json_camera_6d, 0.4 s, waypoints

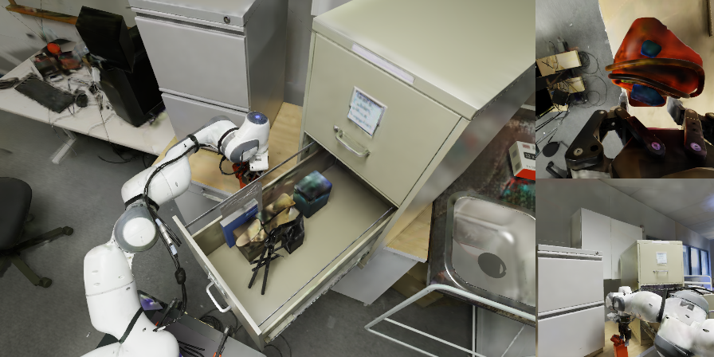R -55 7 1245, -6 58 81, 59 -63 50, 56. Camera 1105, -1 -58 -81
{"arm": {"position": [-0.055, 0.007, 1.245], "rotation": [-0.804, -0.507, 0.309, 0.591, -0.634, 0.498], "gripper": 0.056}}

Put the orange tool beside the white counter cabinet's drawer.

{"arm": {"position": [-0.048, 0.009, 1.259], "rotation": [-0.804, -0.507, 0.311, 0.594, -0.662, 0.457], "gripper": 0.016}}
